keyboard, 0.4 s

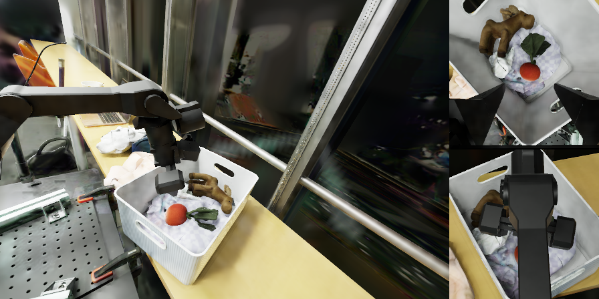R -70 353 396, 23 96 14, 33 6 -94, 86. Camera 545, 11 48 87, 98 -22 0

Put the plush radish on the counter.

> d5 f7 s5 k1 e1 j1 x1
